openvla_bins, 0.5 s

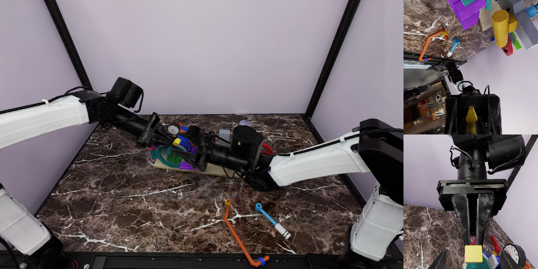R -62 25 562, -93 -26 24, 34 -85 40, 52. L -88 26 586, 86 46 24, 35 -86 39, 9. Camera 634, -2 -76 -65

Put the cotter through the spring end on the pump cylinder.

128 128 128 128 128 128 0 128 129 128 127 128 129 0
